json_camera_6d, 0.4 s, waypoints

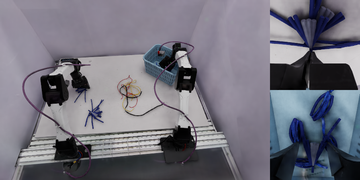R 243 -156 1114, -42 24 87, 61 -64 47, 59. L -357 -20 1043, 1 58 81, -30 -77 56, 3. Camera 864, -1 -57 -82
{"right": {"position": [0.243, -0.156, 1.114], "rotation": [-0.672, -0.730, -0.125, 0.609, -0.640, 0.469], "gripper": 0.059}, "left": {"position": [-0.357, -0.020, 1.043], "rotation": [-0.955, 0.248, -0.163, -0.296, -0.774, 0.559], "gripper": 0.003}}

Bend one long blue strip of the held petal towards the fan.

{"right": {"position": [0.245, -0.207, 1.036], "rotation": [-0.571, -0.753, -0.327, 0.600, -0.655, 0.460], "gripper": 0.059}, "left": {"position": [-0.344, -0.069, 0.972], "rotation": [-0.983, 0.185, 0.016, -0.159, -0.881, 0.446], "gripper": 0.000}}
